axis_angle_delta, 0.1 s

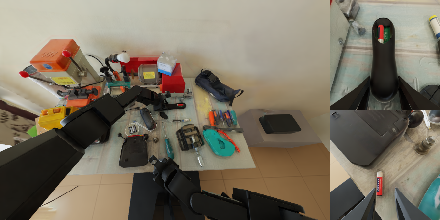R 238 51 37, 39 47 -79, 78 -63 1, 28. L 571 6 13, 7 -70 -71, -100 -9 -1, 42. Base. Camera 216 25 594, 49 -1 -87, 0 -100 1

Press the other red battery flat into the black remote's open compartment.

right position: -0.2 0.1 -0.1; rotation: 0.32 0.95 -0.05 0.2; gripper: 2.9
left position: -0.2 0.2 -0.3; rotation: 0.67 0.61 0.43 0.9; gripper: 3.5
base: 0.0 0.0 0.0
